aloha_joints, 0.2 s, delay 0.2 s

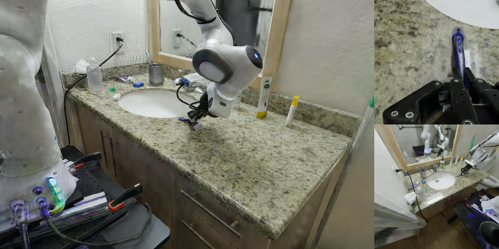R joints -25 22 1 -126 44 123 35, 490 -75 18, 4 64 -77, 100 -5 0, 10. Camera -88 -580 388, 66 61 -45, 68 -73 2
[-0.439, 0.376, 0.024, -2.196, 0.770, 2.145, 0.608, 0.12]

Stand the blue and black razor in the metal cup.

[-0.440, 0.265, 0.015, -2.207, 0.730, 2.065, 0.680, 0.00]
